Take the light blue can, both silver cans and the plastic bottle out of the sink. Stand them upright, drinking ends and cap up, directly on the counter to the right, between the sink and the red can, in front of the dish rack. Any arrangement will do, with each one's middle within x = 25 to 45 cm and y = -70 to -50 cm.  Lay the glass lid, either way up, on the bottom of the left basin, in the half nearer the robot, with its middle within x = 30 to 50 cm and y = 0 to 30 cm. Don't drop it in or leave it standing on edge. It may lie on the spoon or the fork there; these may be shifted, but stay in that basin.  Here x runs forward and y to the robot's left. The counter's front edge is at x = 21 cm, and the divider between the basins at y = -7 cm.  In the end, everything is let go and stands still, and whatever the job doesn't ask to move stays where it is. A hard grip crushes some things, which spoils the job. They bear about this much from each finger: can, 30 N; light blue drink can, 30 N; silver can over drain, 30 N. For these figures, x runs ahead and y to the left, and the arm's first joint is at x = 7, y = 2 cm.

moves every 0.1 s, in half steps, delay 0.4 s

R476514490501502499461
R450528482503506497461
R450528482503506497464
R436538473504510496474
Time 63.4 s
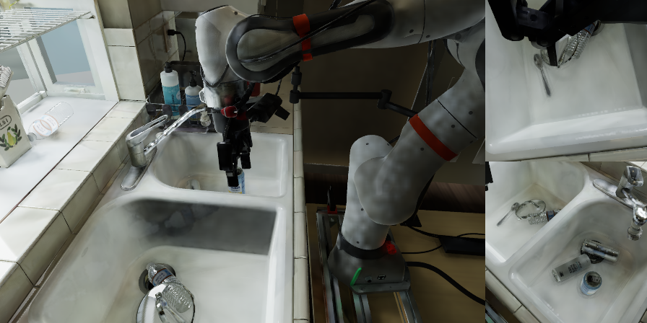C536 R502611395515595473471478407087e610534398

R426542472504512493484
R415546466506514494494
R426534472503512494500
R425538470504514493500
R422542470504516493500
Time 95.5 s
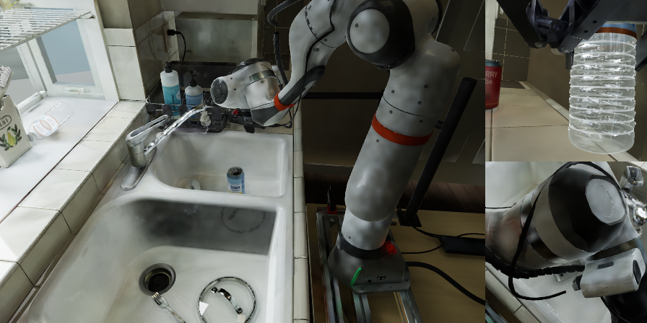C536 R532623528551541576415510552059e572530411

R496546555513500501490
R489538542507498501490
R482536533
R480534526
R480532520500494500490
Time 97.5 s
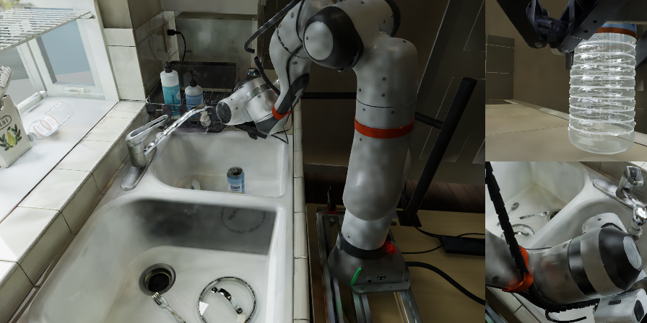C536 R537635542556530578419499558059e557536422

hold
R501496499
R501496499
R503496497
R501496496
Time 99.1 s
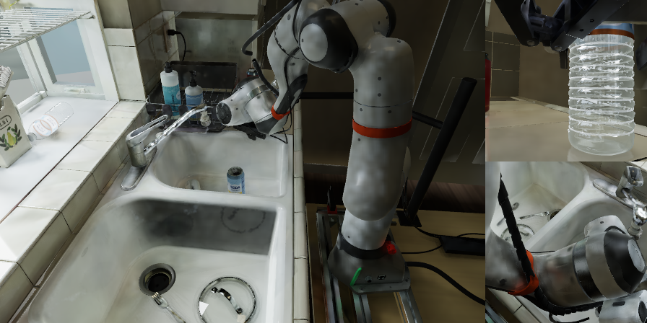C536 R536637543554530578418500557079e555536423

R501498496
R501500496
R503500497
R503500497
R503500497
R487490473
R472478452
R473478453
R466472438496500501500
R466470429493498501500
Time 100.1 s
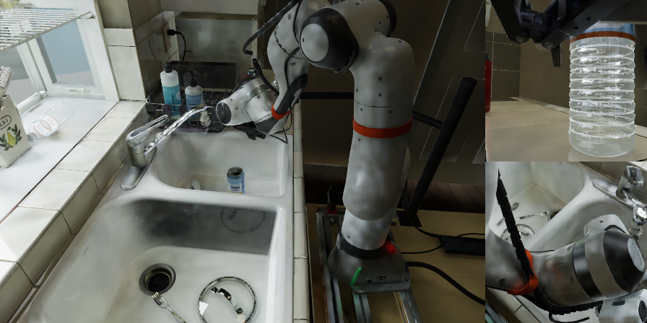C536 R536636543554530578418500557082e556536423

R467470425492498500500
R467472414486490503500
R469476407482482504500
R479480411480480506500
R480488407475474509500
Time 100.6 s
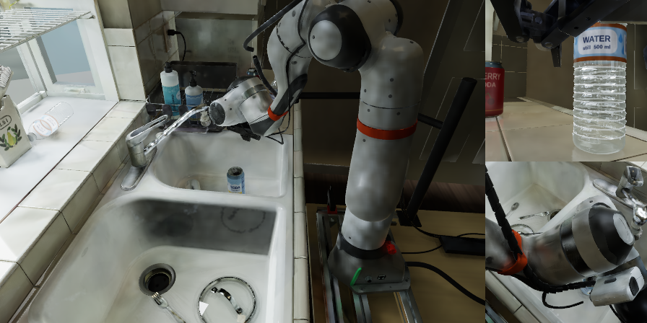C536 R528632534551532580416500554082e560534417

R480494404469468511500
R487498425476476510500
R487500422473472510500
R484506419472470511500
R477514412466464511506
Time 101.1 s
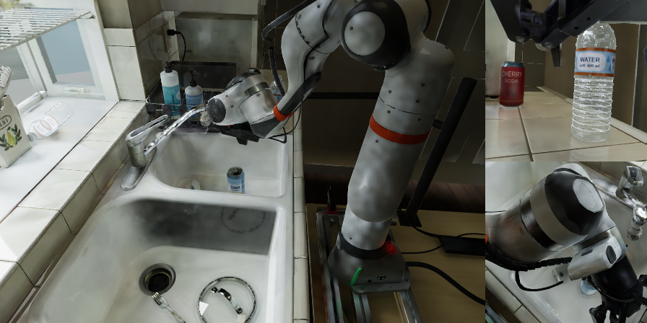C536 R521629519538542582409504540082e573530409

R476514411463462514506
R473520414460464514505
R472524418459464516500
R466534427458466514500
R460542432459466513500
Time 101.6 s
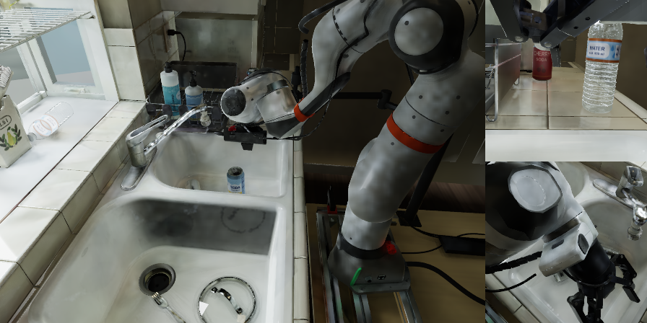C536 R516631505518558579402505519088e589529402

R453550442458466506500
R449558449458468503500
R445566459458468494500
R442574470458470489500
R445582485462474485500
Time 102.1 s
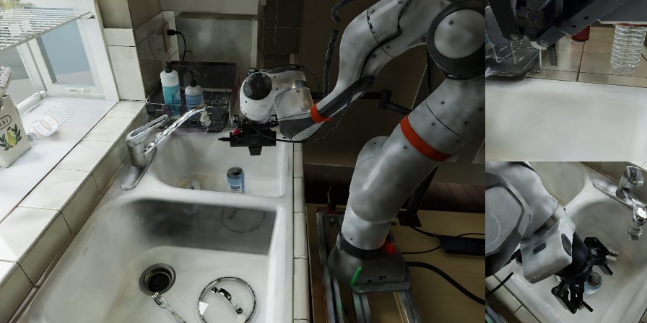C536 R510637491496577564400500494088e601531400

R448578502470480485500
R453570516477484486500
R463552526486490489500
R472544531491494492500
R477538534496498493500
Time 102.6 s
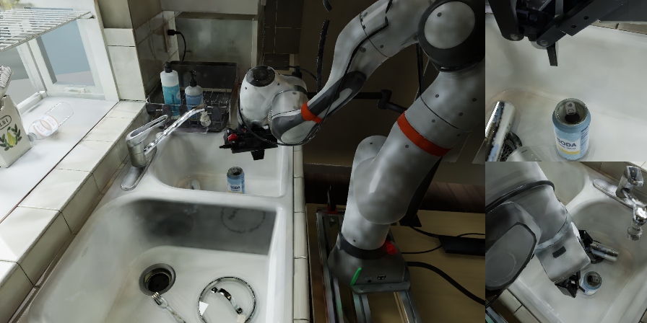C536 R503648481488590541403499474088e599531406

R482534533497500494500
R483530531
R485528530499502496500
R485526530
R485524530497502497500
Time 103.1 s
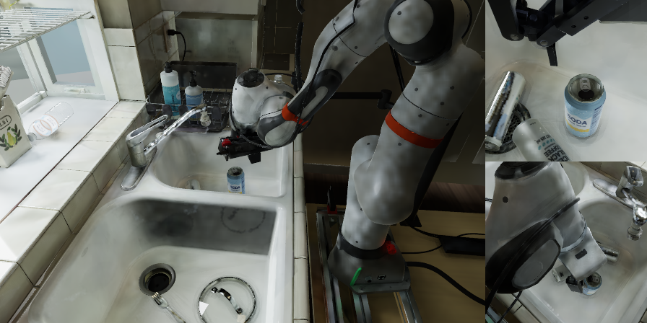C536 R498657480490595531406501465088e587530412

R485524530
R485518530
R487512530
R489508528
R489504528
